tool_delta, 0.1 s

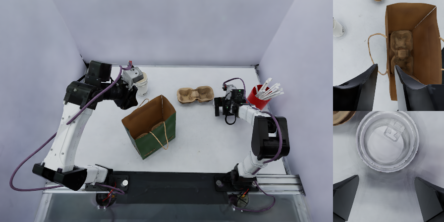R 321 928 560, -7 79 61, 99 0 11, 92. L -133 629 433, 62 65 43, 58 -1 -82, 31. Camera 965, 0 86 52, 100 1 0

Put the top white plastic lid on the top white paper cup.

R508501501500503499501 L500500500500500500499
